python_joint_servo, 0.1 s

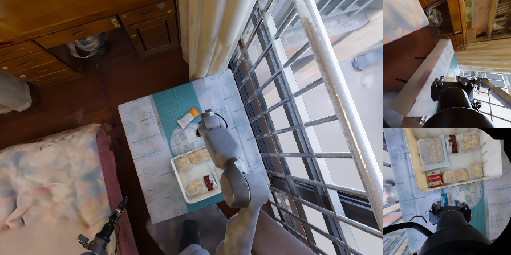R joints -110 -56 20 87 -9 38 -6, 438 -454 67, 0 1 -100, 44 90 1, 53. L joints 32 -20 22 -120 -151 21 -15, 416 48 156, 38 -82 -43, 18 -39 90, 46. Camera 413 -333 1361, 7 -6 -100, -62 -79 1
right.servo_j([-1.912, -0.984, 0.343, 1.520, -0.160, 0.664, -0.103])
right.gripper.move(0.053)
left.servo_j([0.550, -0.342, 0.384, -2.090, -2.636, 0.358, -0.261])
left.gripper.move(0.046)

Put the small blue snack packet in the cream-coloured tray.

right.servo_j([-1.935, -0.979, 0.359, 1.507, -0.225, 0.659, -0.075])
right.gripper.move(0.052)
